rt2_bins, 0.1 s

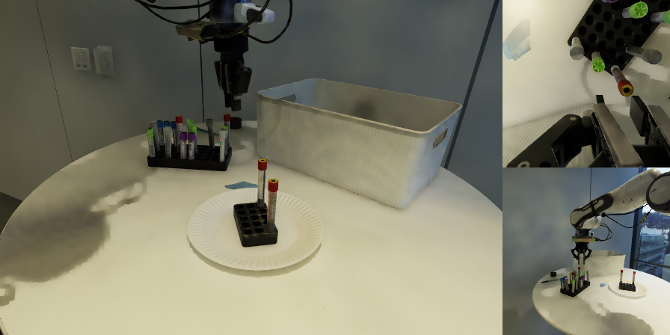R 634 -25 136, 1 -2 -100, 62 79 -2, 30. Camera -57 -355 346, 83 34 -44, 39 -92 3

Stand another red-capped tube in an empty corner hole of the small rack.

0 128 128 128 128 128 128 168
